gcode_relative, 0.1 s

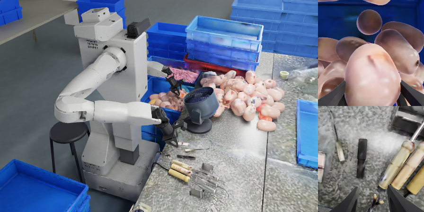R 496 -389 128, 48 13 -87, 25 -97 0, 38. L 270 466 -100, 57 0 -82, -1 -100 0, 57. Camera 805 -1510 1166, -28 78 -56, 94 34 0

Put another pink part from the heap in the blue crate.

T1 G91 G1 X0.0 Y0.0 Z0.0 A0.0 B0.0 C0.0 S39.3
T2 G91 G1 X0.4 Y-0.3 Z-1.0 A-0.1 B0.0 C0.1 S25.1
